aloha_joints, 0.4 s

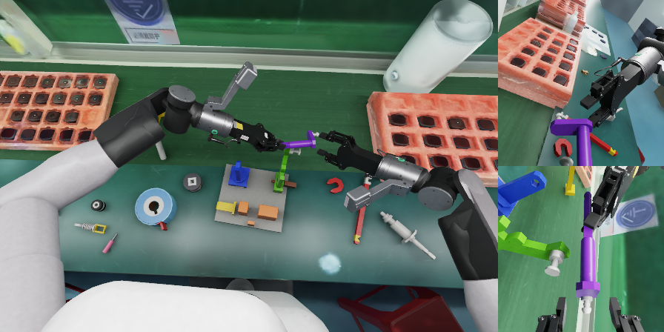R joints -16 63 5 -105 -8 -37 31, 418 -213 232, 52 77 -36, 48 9 87, 44. L joints -62 31 77 -82 -73 34 -41, 418 -100 227, -12 -90 -41, -87 -10 48, 12. Camera 142 -32 841, 33 1 -94, 4 -100 0
[-1.089, 0.549, 1.336, -1.433, -1.278, 0.586, -0.719, 0.17, -0.282, 1.108, 0.082, -1.832, -0.143, -0.646, 0.535, 0.63]

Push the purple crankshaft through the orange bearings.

[-1.089, 0.549, 1.336, -1.433, -1.278, 0.586, -0.719, 0.00, -0.237, 1.093, 0.040, -1.828, -0.158, -0.630, 0.536, 0.65]
